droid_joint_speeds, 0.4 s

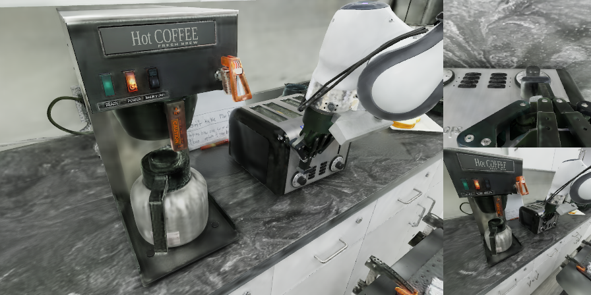R joints 1 -13 29 -155 2 153 29, 396 198 108, 19 0 -98, 4 100 0, 0. Camera 45 635 456, 75 -44 -49, -52 -86 -2

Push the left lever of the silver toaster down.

[-0.01, -0.01, 0.01, 0.00, 0.01, 0.00, -0.01, 1.00]
